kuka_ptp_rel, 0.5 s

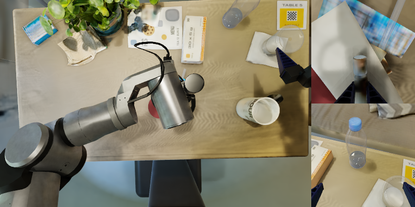R joints 0 -49 -14 -127 -50 60 -86, 450 -324 264, 81 20 -55, 27 -96 4, 103. L joints -62 22 -60 -86 58 86 15, 323 -24 77, 0 -12 -99, 8 -99 11, 16. Camera 333 25 699, -5 2 -100, -3 -100 -2

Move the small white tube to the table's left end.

L: PTP_REL {A1 -2.69, A2 1.82, A3 2.88, A4 -5.22, A5 3.11, A6 5.30, A7 -2.89}
L: GRIP(9.3)
